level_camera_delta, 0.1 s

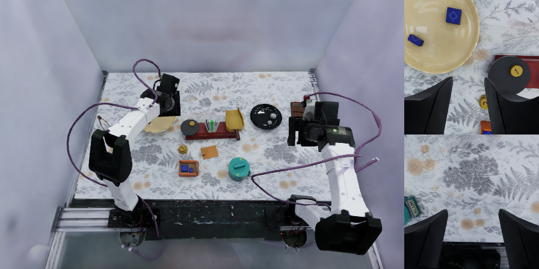R 345 778 419, -1 82 57, 100 1 -1, 69. L -154 821 579, -6 81 58, 100 3 6, 43. Camera 968, -2 87 50, 100 2 0

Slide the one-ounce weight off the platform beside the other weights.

R500500500500500500501 L566511504482519498501
